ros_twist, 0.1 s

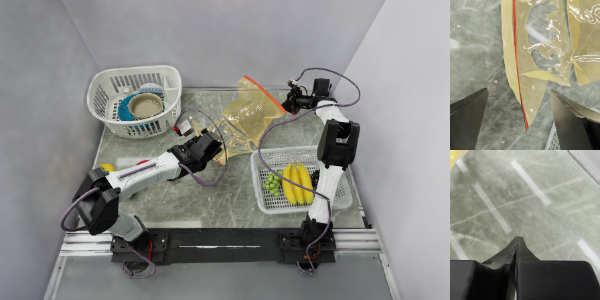R 571 -268 108, 52 74 -43, 81 -58 -1, 0. L 305 65 157, 77 2 -64, 40 -80 45, 75. Camera -174 12 962, 51 -2 -86, -1 -100 1

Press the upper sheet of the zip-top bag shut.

right_twist: {linear: {x: 0.000, y: 0.000, z: 0.000}, angular: {x: 0.00, y: 0.00, z: 0.00}}
right_gripper: {position: 0.000}
left_twist: {linear: {x: 0.014, y: -0.002, z: -0.015}, angular: {x: 0.00, y: 0.00, z: 0.00}}
left_gripper: {position: 0.074}
